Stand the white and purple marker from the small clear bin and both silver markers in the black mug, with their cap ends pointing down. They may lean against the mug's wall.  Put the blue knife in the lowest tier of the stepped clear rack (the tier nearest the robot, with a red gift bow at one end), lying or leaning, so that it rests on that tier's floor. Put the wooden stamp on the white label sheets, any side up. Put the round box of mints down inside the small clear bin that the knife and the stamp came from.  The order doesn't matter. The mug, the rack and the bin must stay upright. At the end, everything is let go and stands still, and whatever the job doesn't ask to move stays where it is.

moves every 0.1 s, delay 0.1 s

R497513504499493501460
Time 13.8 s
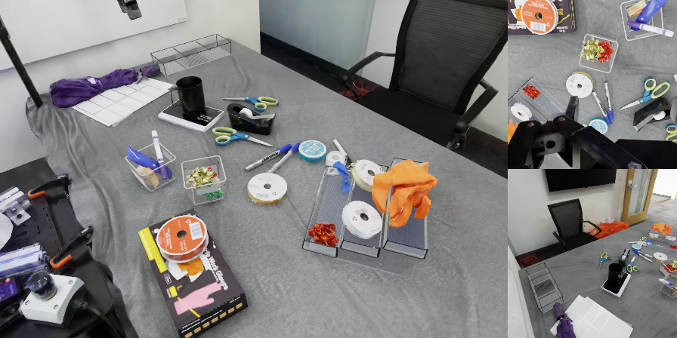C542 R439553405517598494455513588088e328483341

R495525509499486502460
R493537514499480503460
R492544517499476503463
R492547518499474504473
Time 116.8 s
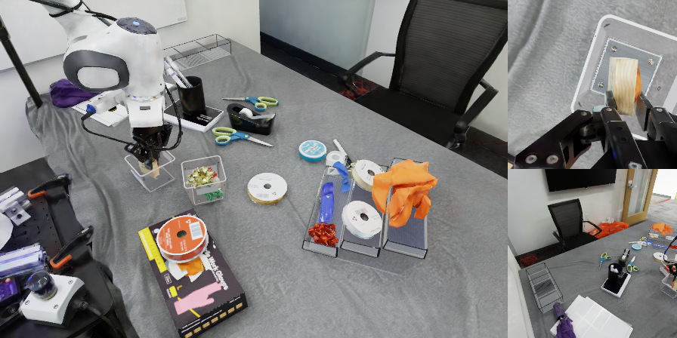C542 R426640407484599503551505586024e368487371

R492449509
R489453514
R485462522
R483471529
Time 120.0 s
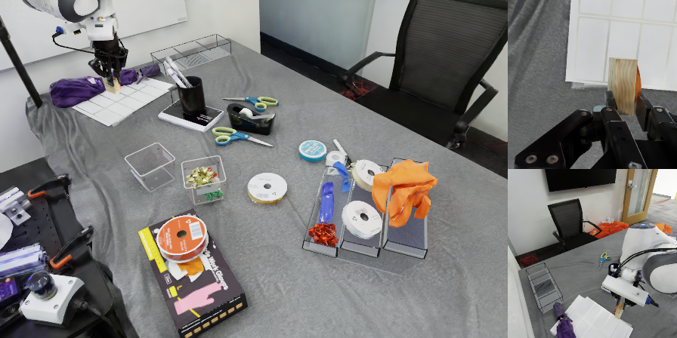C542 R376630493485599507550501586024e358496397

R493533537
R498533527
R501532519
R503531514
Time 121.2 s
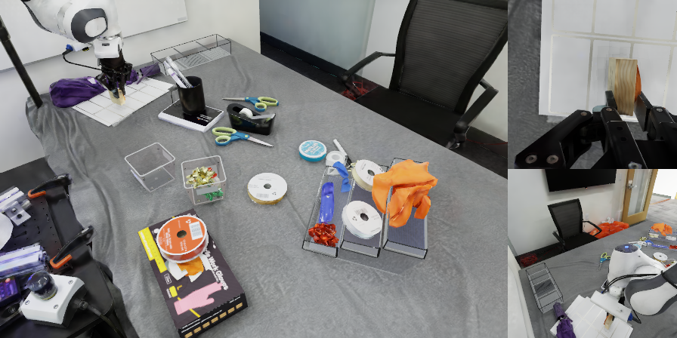C542 R373646502486599508551501586024e359507409

R502515509
R502512509
R501511509
R501510509
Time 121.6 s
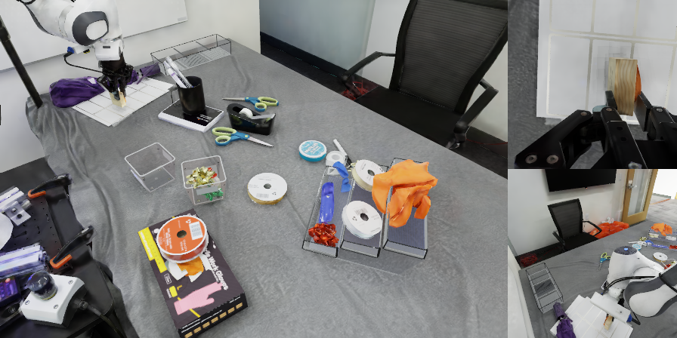C542 R373647502486599508551501586024e359508410

R501510509
R501510508
R501508506
R501504503
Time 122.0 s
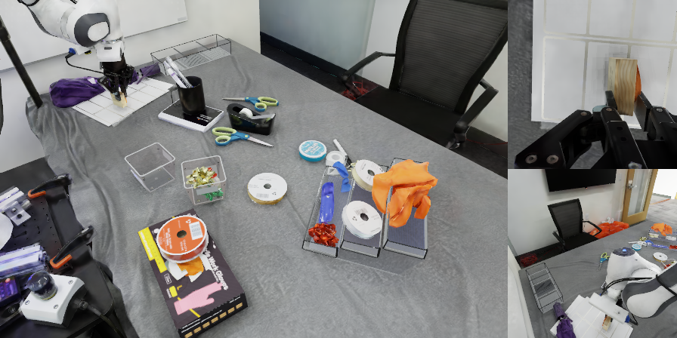C542 R373650504486599508552501585024e360510411

hold
R501498500
R501498498
R500498498
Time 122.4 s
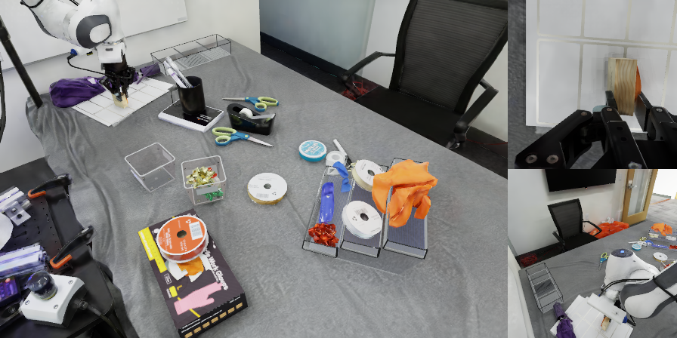C542 R373650505486599508553501585024e360511412

R500498498
R500499498
R500499498
R500499498
R500499498
R500499498
R500499498500499499514
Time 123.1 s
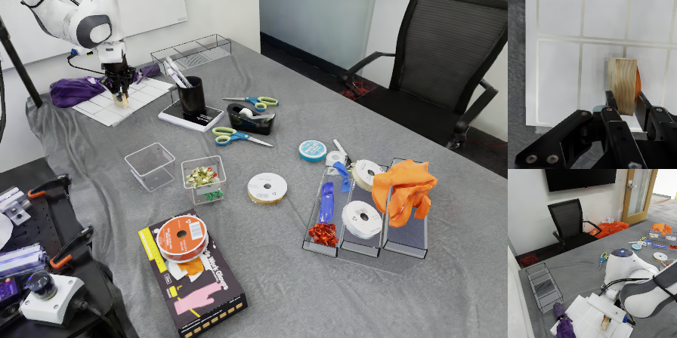C542 R374650505485599508553501585024e360511412

R500499498500499499510
R500499498500499499510
R499499498
R499499498
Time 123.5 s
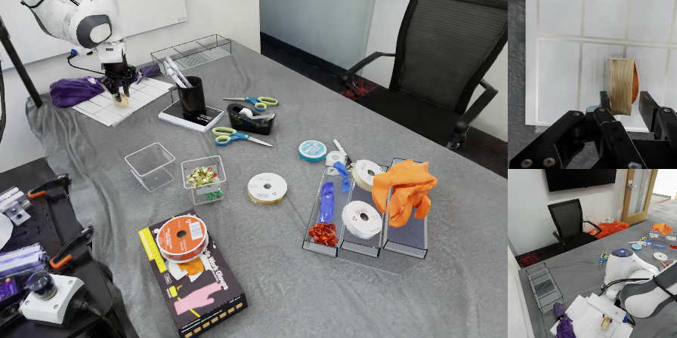C542 R374650505486599508552501585034e360511412

R499499498
R499499498
R499499498
R500498498
R500498499
hold
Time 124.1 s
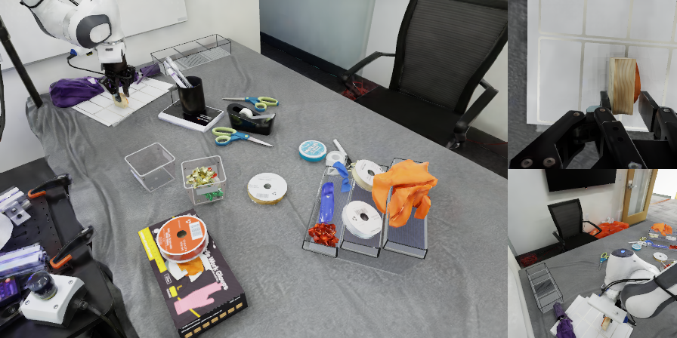C542 R373650504486599508552501585034e360511412

hold
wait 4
R501487500
R501474500
R501460499
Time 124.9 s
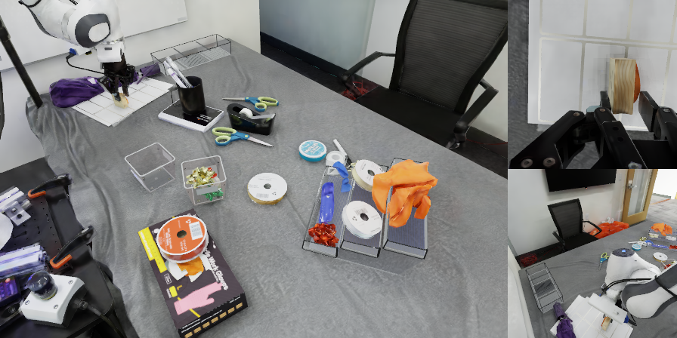C542 R373649505486599509552500586034e360509411

R500451496
R503448490
R506449486497499500500
R514455479496497499540
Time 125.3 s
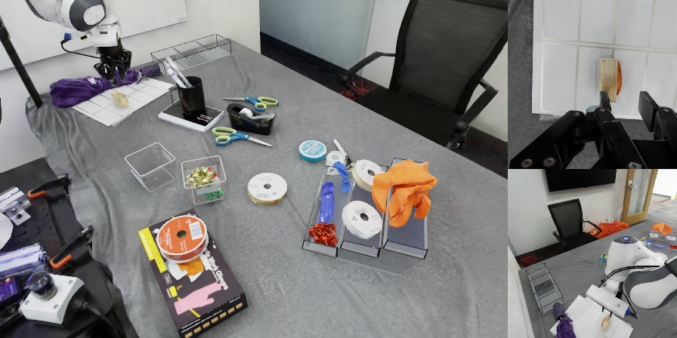C542 R374636506487599511552498586034e358504406

R520461474496495499540
R527472468496494498540
R533481464497492497540
R536490462497490497532
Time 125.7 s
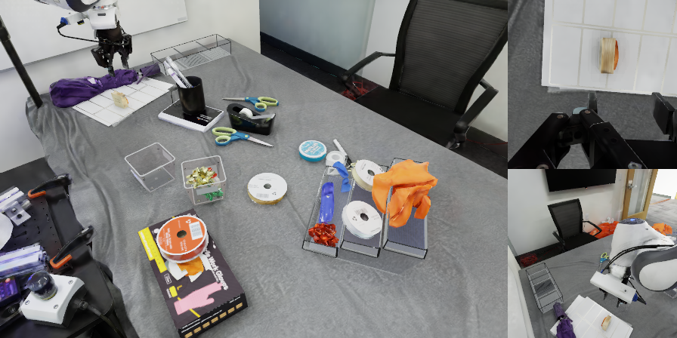C542 R380624501490599509549497587060e358497399

R537495461497489497523
R537498462497489497513
R537499463497489497500
R537499464497489497500
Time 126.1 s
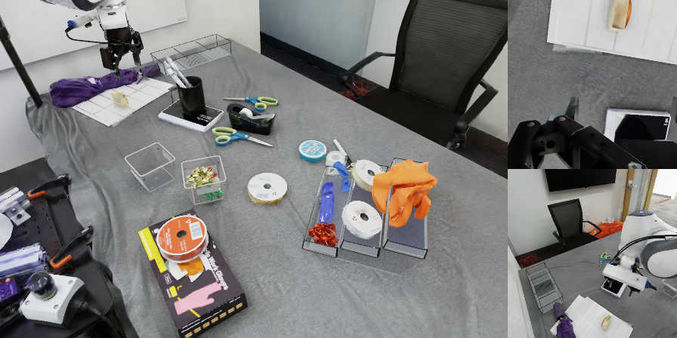C542 R392623491494600507542496591088e359494394

R537499466498489497500
R538499467498489497500
R539499468499489496500
R540499469499489496500
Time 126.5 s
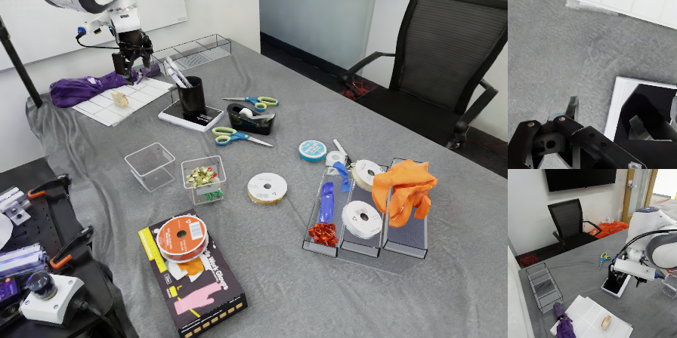C542 R404623482498600504534497594088e361493390

R540500470500489496500
R540500470500489496500
R540501471500489496500
R541501471499489496500
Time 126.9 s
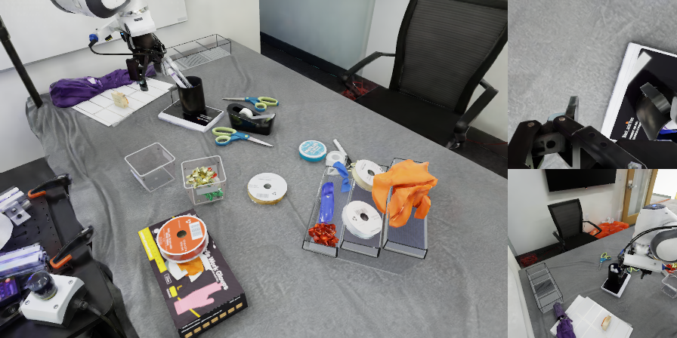C542 R416623473502600503526496597088e364492388

R541502472499489496500
R542502473499489496500
R542503473500489496500
R543504474500490496500
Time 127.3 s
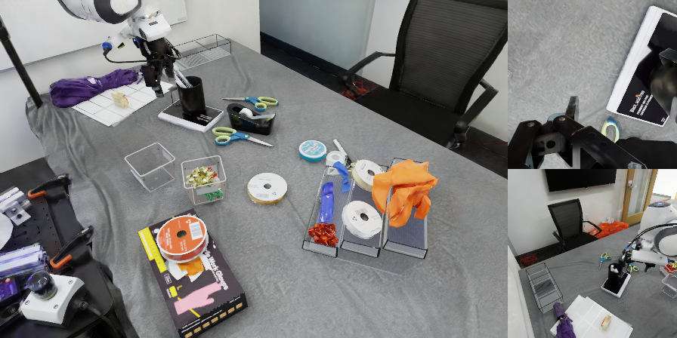C542 R428624465506600503517496598088e366492386

R544505474499490496500
R545506475499490497500
R546508477499490497500
R547510478499490496500
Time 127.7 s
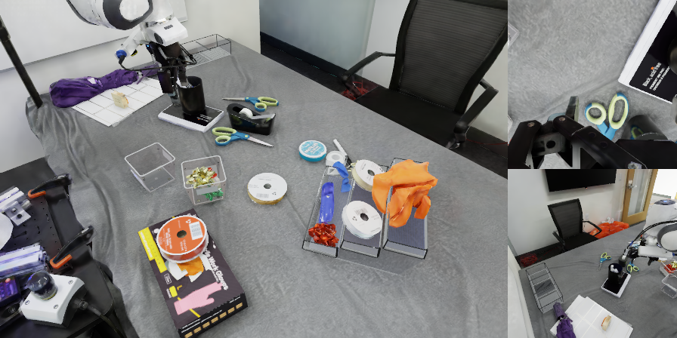C542 R440624457510599503509496599088e369492384

R549512479499490496500
R550513481498490496500
R552514482498490497500
R554514484498491497500
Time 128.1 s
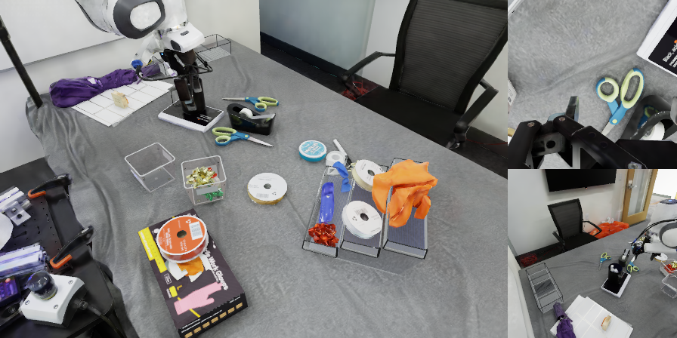C542 R452625450513599504502496600088e373493383

R556514485499491496500
R557515486499491496500
R557516486498491497500
R557517487498491497500
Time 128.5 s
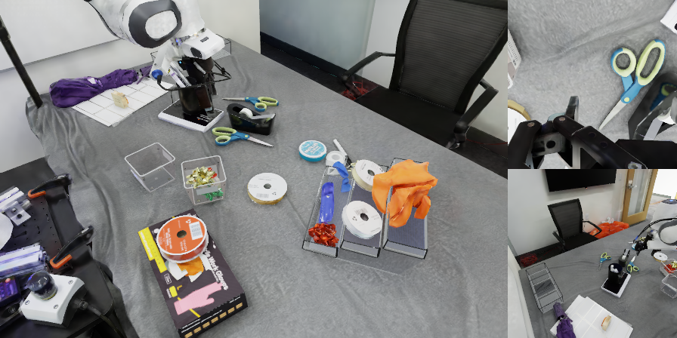C542 R465627444517598504495497600088e378496383

R557518489499492497500
R558519491499492497500
R557520492499492498500
R558521493500493498500
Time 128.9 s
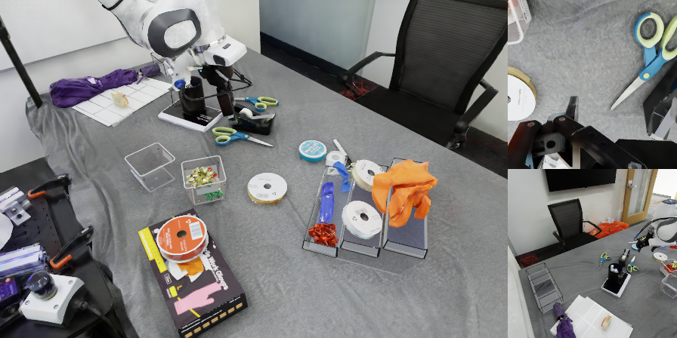C542 R478630439520598504489498599088e385500384

R558522495500493498500
R558523496500493498500
R558524498501493499500
R558525500501494499500
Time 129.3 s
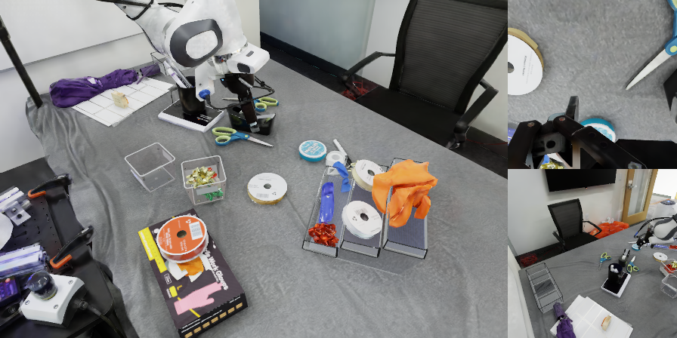C542 R492634435523597503484500599088e392507385

R558526500501494499500
R558527501501495500500
R556527502501495500500
R543523504501496501500
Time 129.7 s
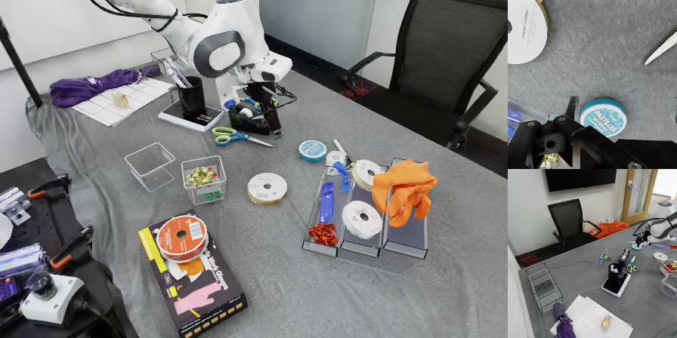C542 R506638433526596504480501598088e400515386

R539522505501497502500
R535521505501497503500
R534519505501497503500
R528517505502497503500
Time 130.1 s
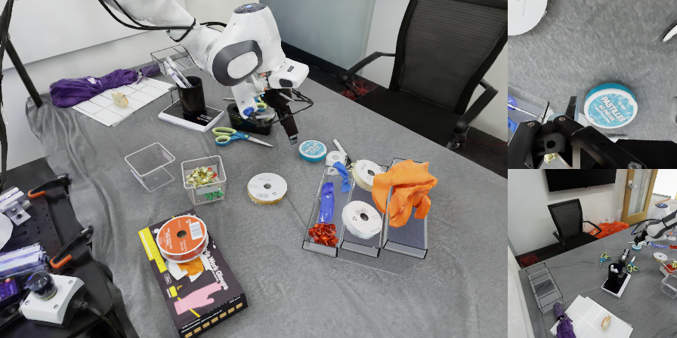C542 R516642433527596504478502598088e406523386

R525517505502498503500
R522516505502498503500
R520515505502498503500
R518514504502498503500
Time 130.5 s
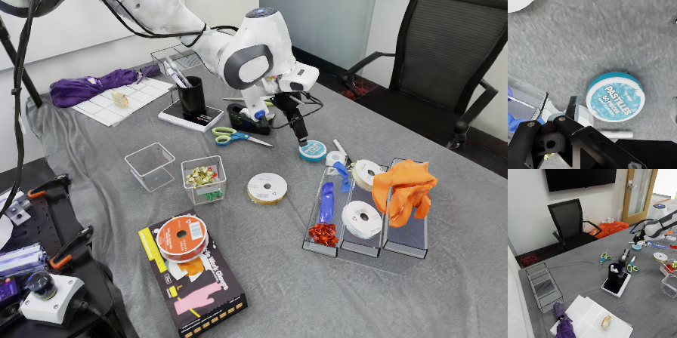C542 R522644433528596504478502597088e409529386

R517514504502498504500
R516514503502498504500
R515513504502498504500
R514513504502498503500
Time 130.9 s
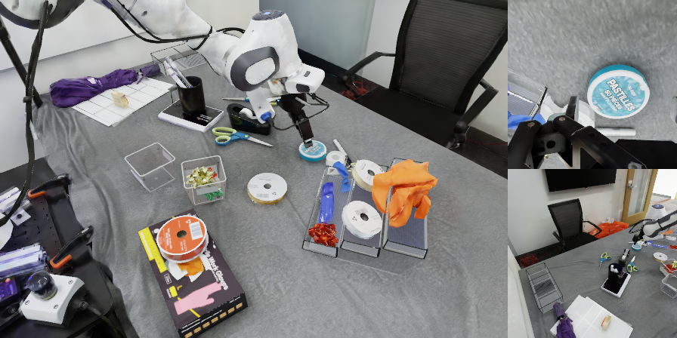C542 R525646434528596504477503597088e411532386

R511512504502498503500
R508511503502498503500
R506510503502498504500
R505509502502498504500
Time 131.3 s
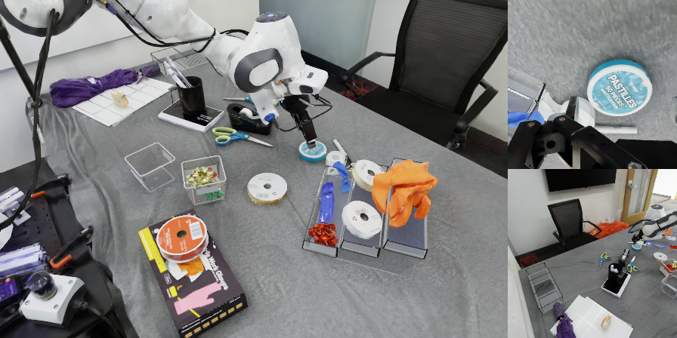C542 R527647434528596504477503597088e412535386

R505508502502498504500
R504508502502498504500
R506506502502499502500
R507502503
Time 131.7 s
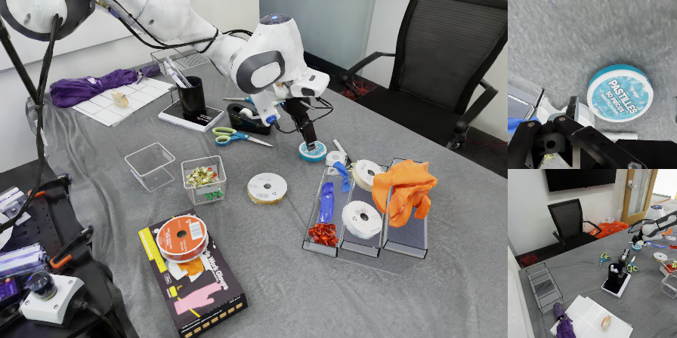C542 R527649434525597504476502597088e413537386

R506498504
R503496504
R501496503
R500497501
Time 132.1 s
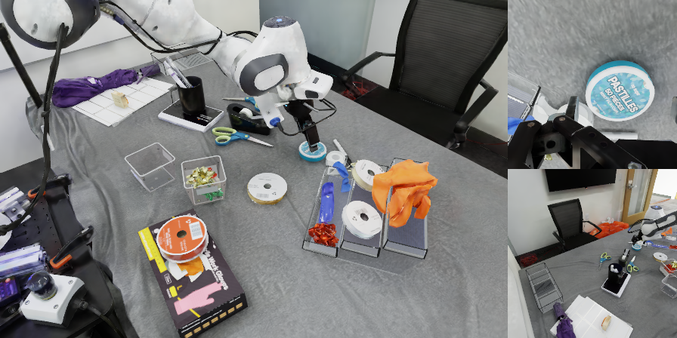C542 R528649435525597506476500597088e414539386

R499499499
R498500498
R498500498
R498500498
R498500498
R498500498
R498500498
R498500498
R498500499
R499499499
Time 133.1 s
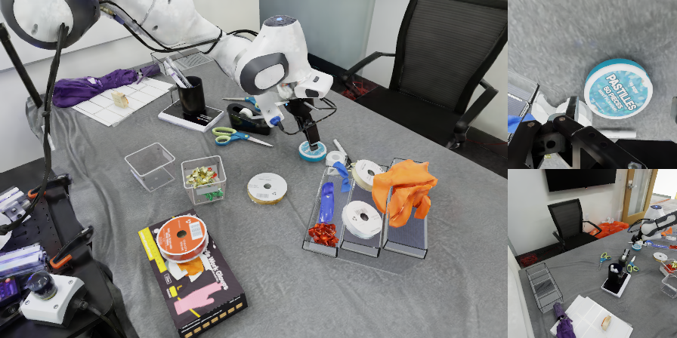C542 R528649435525597506476500597088e414539386

R499498499
R499498499
R500498499
R503506500500506500500
R506513501500512500500
R506513502500512500500
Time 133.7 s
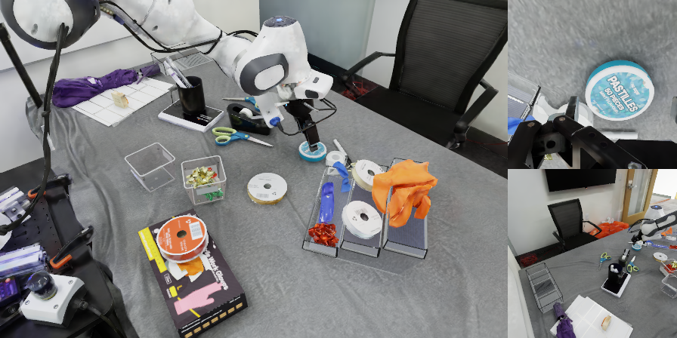C542 R528649434525597506478500598088e414539386

R507518504500509499500
R509520506500507499500
R511520506500506499500
R513519506500505499500
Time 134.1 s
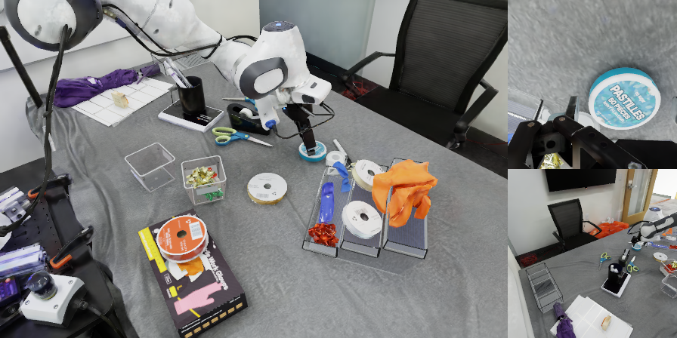C542 R528653434525597503486500599088e414541387

R512515506500504499500
R512514506500503499500
R511513506
R510514505
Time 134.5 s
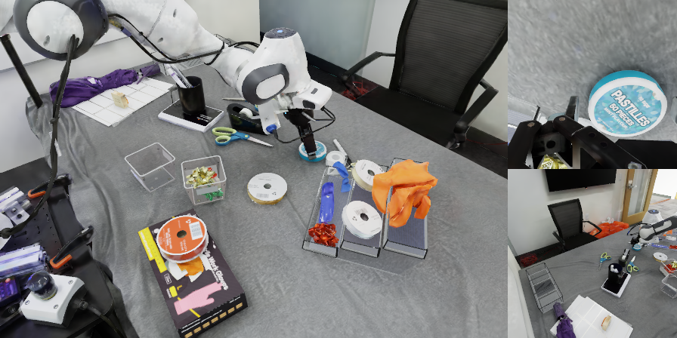C542 R529656434525597503488500599088e414545388

R510514505
R509512504
R509509504
R508507504
